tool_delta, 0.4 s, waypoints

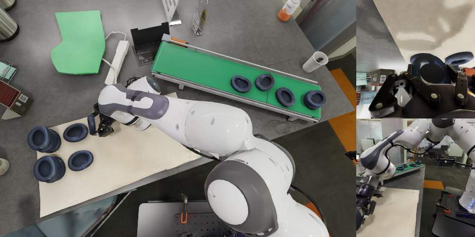R -287 763 213, -74 62 -26, 30 -4 -95, 77. Camera 818, 9 94 32, 100 -9 0

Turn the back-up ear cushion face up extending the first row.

R508501509500496494461
